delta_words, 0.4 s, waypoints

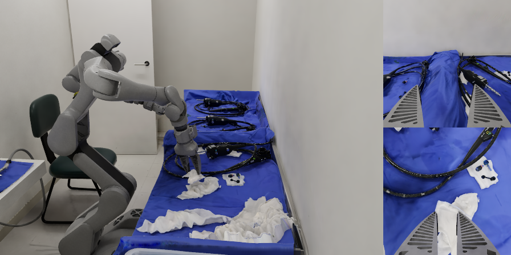R 9 756 1472, 22 96 16, 89 -13 -44, 44. L -52 653 1984, 93 36 -10, -11 0 -99, 119. Camera 835, 0 34 94, 100 0 0

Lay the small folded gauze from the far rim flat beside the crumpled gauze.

R left 65 down 9 away 32 ccw 3 tipleft 6 close 3
